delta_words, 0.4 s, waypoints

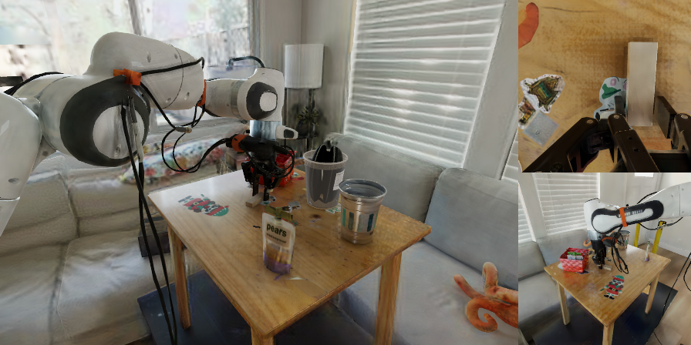R -3 389 782, -8 99 -13, -83 0 56, 35. Camera 402, -1 38 93, 100 2 0

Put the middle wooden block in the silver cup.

R right 1 up 3 tipaway 1 tipright 1 close 35
